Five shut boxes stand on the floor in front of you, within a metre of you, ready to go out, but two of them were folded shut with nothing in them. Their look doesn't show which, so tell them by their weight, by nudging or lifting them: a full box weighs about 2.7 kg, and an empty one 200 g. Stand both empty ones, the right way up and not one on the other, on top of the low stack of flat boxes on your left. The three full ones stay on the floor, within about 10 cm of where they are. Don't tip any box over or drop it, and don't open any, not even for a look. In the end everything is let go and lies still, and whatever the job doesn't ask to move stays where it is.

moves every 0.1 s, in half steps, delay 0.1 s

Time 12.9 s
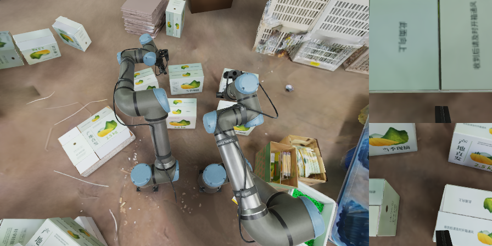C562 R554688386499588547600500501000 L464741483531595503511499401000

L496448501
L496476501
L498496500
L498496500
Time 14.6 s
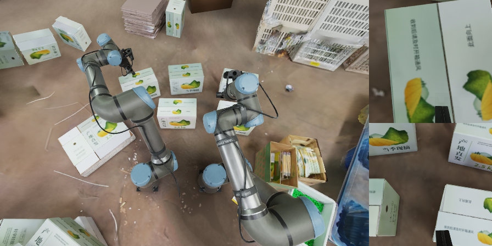C562 R554688386499588547600500501000 L405732470530595509528500404000

L278498381500476498500
L364500418500484500500
L440500463500494500500
L488502490
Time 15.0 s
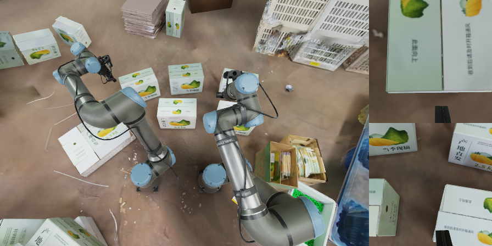C562 R554688386499588547600500501000 L375732454529595512540500408000

hold
hold
hold
L505542503
L513616504
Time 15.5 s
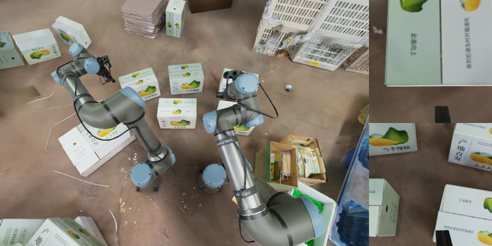C562 R554688386499588547600500501000 L375733454529595512539500408000

L519646503
L514598499
L506530499
hold
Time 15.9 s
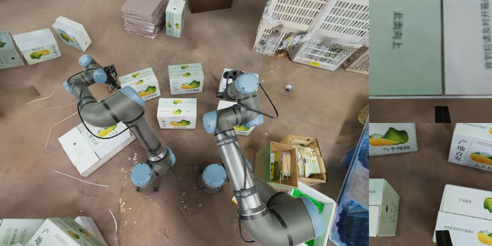C562 R554688386499588547600500501000 L377751454529595512539500408000

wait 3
L504500501
L507498503
L511498504
L509496504
L509496504
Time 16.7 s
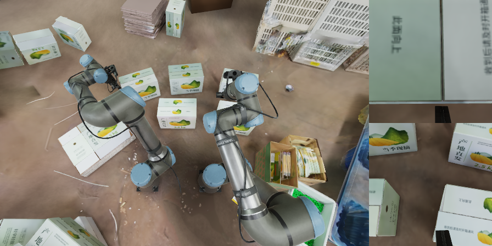C562 R554688386499588547600500501000 L379751455529595512539500408000

L507496505
L507494503
L505494503
L505494503
